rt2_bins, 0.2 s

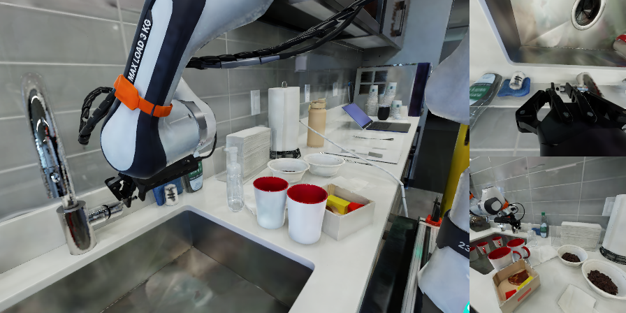R 614 256 93, 47 3 -88, -7 100 0, 33. Camera 92 452 354, 65 -70 -31, -74 -67 -4

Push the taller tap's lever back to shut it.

0 126 134 130 128 128 128 157
